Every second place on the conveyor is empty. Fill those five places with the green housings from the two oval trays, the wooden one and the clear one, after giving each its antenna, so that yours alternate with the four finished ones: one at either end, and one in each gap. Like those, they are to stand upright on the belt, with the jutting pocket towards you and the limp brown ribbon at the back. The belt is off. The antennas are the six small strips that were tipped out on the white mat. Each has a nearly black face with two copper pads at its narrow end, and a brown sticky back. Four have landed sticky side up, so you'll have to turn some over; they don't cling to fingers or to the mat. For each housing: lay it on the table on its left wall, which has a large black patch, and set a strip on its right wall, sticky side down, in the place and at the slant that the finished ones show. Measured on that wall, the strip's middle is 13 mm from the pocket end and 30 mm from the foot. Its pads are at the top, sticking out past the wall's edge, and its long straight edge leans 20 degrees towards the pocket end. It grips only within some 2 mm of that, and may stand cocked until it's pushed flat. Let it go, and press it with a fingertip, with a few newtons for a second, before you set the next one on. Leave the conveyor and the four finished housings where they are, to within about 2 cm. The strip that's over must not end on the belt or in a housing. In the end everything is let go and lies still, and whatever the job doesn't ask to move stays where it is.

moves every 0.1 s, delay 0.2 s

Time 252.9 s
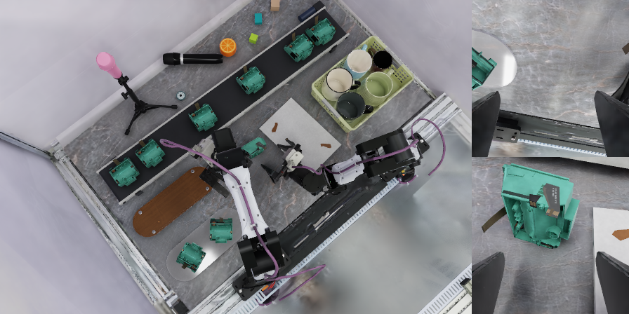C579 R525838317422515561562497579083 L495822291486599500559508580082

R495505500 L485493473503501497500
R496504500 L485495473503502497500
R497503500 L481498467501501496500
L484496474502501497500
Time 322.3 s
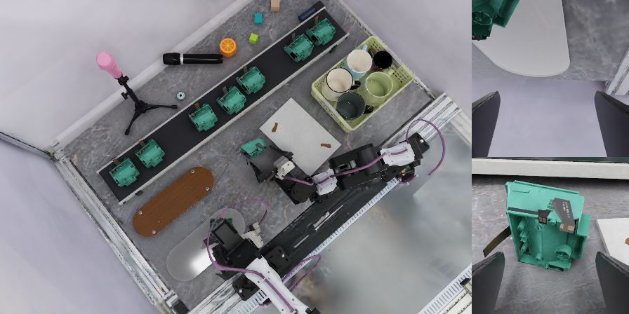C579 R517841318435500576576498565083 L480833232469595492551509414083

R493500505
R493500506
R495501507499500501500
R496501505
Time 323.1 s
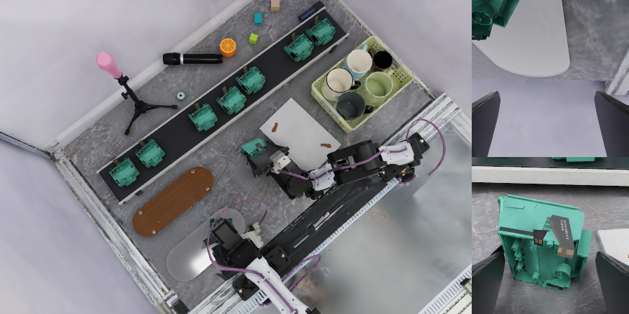C579 R515840322436500577577498564083 L480833232469595492551509414083

R498500498
R499500499
hold
hold
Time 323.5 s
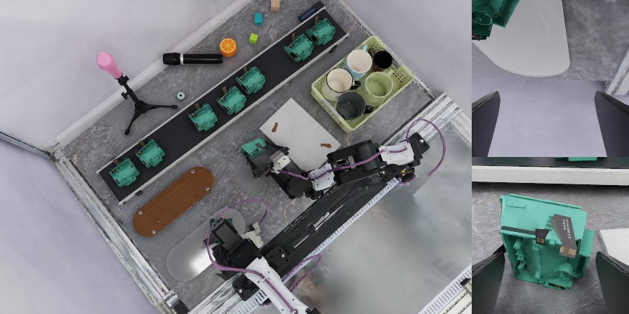C579 R514841322435500576576499565083 L480833232469595492551509414083

hold
hold
R500500500500500500462
R500500500500500500462
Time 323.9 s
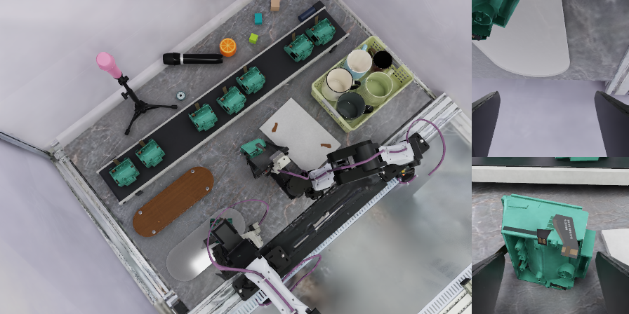C579 R514841321435500576576500565083 L480833232469595492551509414083

R501500500500500500473
R500500500500500500478
R500500500500500500478
R500500500500500500478
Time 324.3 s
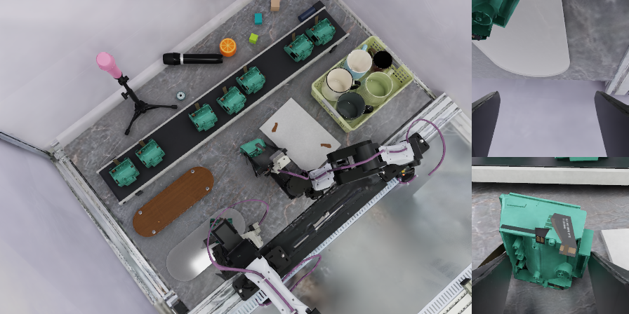C579 R514841322435500576576500565068 L480833232469595492551509414083

R500492500
R500484500499501500490
R502473505493505501490
R503463509486509503490
R506455518481513505490
R510451525477516508490
R513457533476519508490
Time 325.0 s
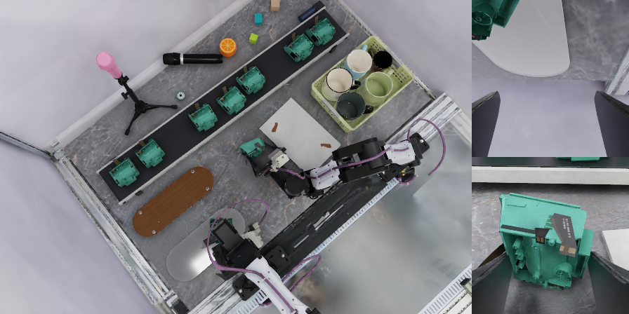C579 R513838322436506576577502564068 L480833232469595492551509414083

R517468536476519506490
R521477537477519503490
R524481537477518502490
R524481537476517503490
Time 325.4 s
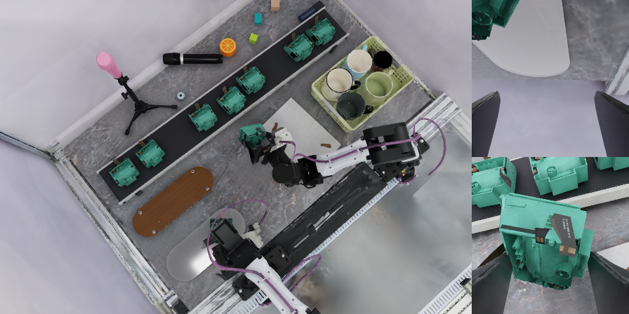C579 R513825330447519583584524549068 L480833232469595492551509414083

R524477537476516504490
R524476537476516506490
R523474536476516506490
R522475535477515507490
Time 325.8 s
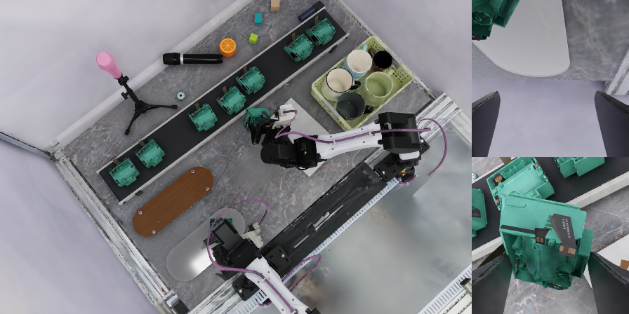C579 R517822343461538584590534527068 L480833232469595492551509414083

R521475534477515507490
R521476534477515507490
R520476534477515507490
R519478534477514508490
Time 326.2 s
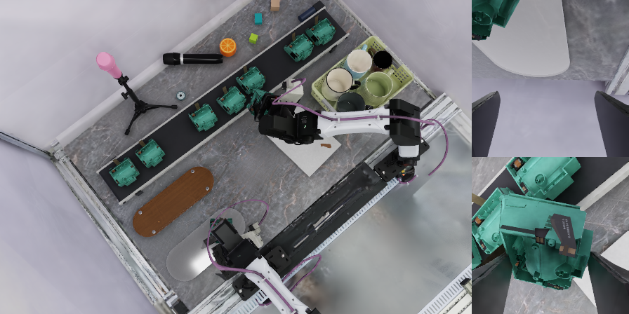C579 R521819355473556578591541502068 L480833232469595492551509414083

R519484533477514507490
R518491532477513505490
R516495531477513505490
R514502531476513504490
